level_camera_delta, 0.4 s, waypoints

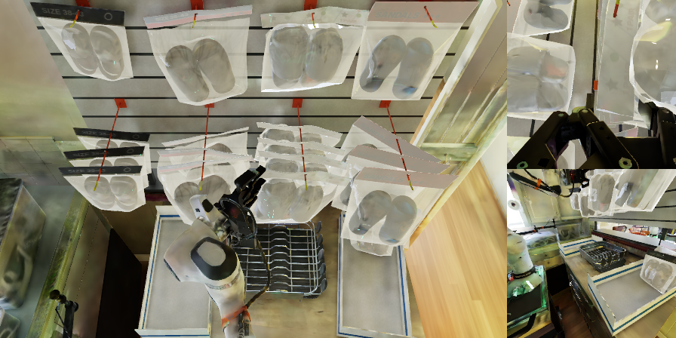R 25 844 600, 63 -3 77, 4 100 0, 50. Camera 1504, 0 80 59, 100 0 0

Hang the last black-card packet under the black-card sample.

R502502499500500500517
